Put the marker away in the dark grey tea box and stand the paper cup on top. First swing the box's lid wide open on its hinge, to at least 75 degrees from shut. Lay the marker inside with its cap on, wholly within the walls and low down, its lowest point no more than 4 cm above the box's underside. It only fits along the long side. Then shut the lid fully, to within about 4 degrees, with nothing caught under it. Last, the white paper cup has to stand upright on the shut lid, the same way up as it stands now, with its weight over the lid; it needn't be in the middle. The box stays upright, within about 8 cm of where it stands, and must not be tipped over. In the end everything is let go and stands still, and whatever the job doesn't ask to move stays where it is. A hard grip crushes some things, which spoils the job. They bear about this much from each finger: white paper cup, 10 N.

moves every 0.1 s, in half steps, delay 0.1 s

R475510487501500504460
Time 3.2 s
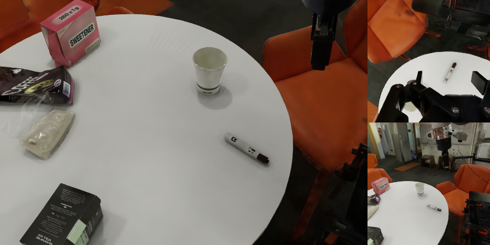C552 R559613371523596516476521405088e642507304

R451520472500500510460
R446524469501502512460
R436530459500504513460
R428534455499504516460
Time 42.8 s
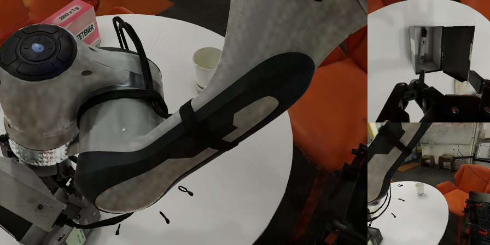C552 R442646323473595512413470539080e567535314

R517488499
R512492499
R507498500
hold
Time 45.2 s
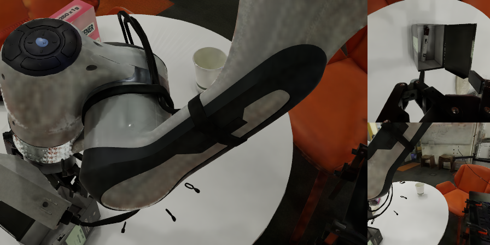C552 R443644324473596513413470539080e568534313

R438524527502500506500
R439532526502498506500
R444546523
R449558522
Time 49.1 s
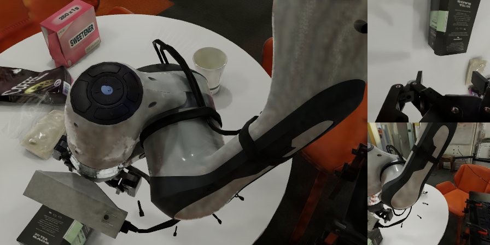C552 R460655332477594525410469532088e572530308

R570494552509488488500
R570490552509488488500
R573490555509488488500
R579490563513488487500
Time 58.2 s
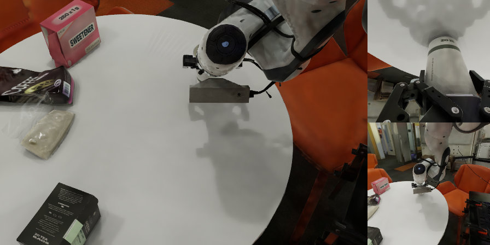C552 R516675430499576565400499500080e563544329

R484382459496478495500
R477402434495474494500
R472426413495474494500
R467454402496474491500
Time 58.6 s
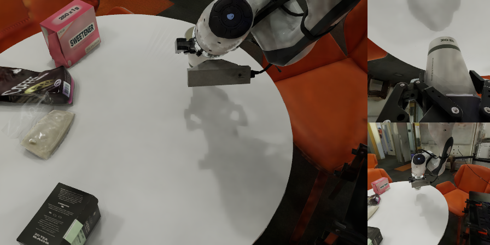C552 R510661428491576564401497489080e569536329

R481476419497480490500
R479482423500480490500
R476482425500478490500
R468478419498476491500
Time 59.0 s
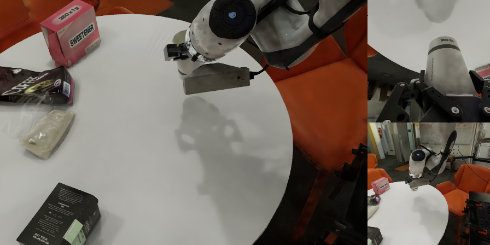C552 R503656416484577561403498478080e573530325

R477480434500482493500
R476478433500480493500
R475476428500478493500
R466476420498476491500
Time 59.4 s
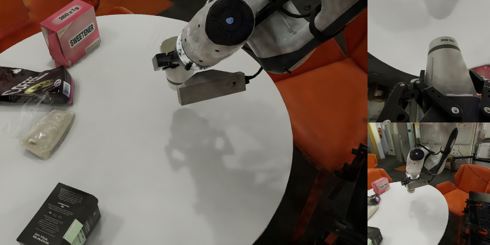C552 R496654407478578559405498468080e575528323

R477480434500480493500
R476480433500480493500
R476480430501480492500
R469478420498476491500
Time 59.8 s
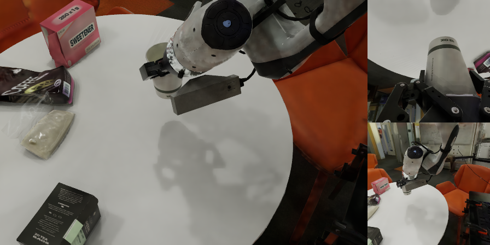C552 R489651398472578556409498458080e577526322

R480482435500482493500
R477482434500482493500
R473482432500480493500
R465482421498478491500
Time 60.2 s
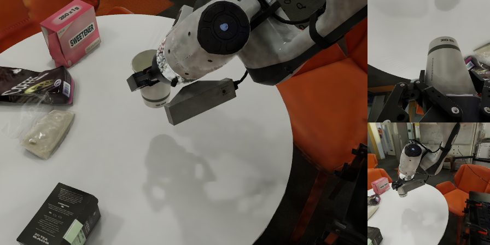C552 R482648389467579552415499448080e578525320

R474486437500482493500
R471488436500482493500
R469490436500480493500
R458490429500478493500
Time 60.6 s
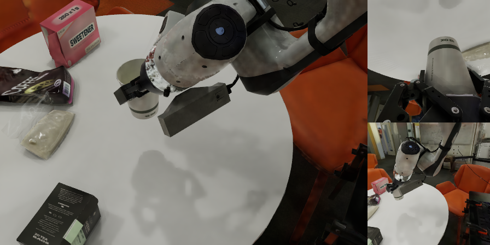C552 R476646379462580547421499439080e579524319

R468494442500482493500
R465496441500482493500
R464498440500480493500
R456498433500478493500
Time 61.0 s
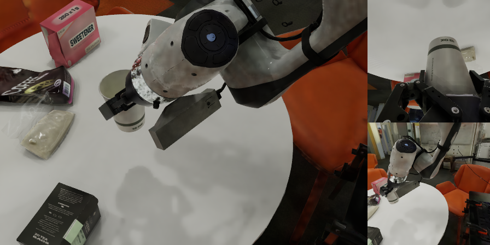C552 R469644369458580543428499431080e579524318

R467502447500482493500
R463506445498482494500
R461510442500480493500
R451514432500478493500
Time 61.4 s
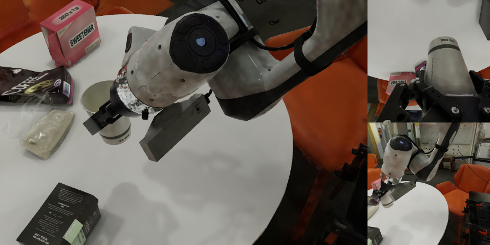C552 R463642359454581537436499424080e579524318

R461518446500482493500
R457522444498482494500
R455526441500480493500
R446526433498476494500
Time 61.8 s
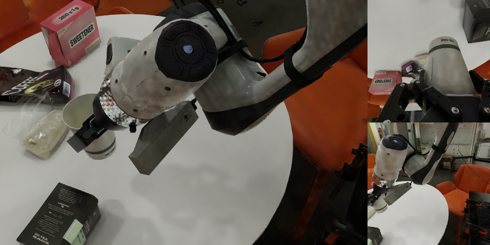C552 R456642350451581532444499417080e577525318

R457526444498480494500
R453526442498480494500
R451528439498478494500
R444528430498476494500
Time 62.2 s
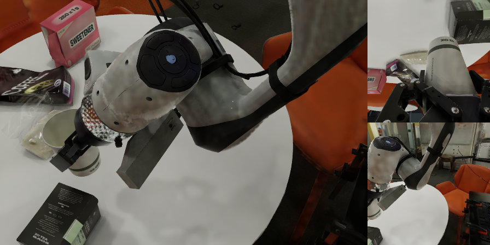C552 R449642341448582526453498412080e574528319

R456528443498482494500
R459528446500482493500
R462530451500482493500
R464528452500484493500
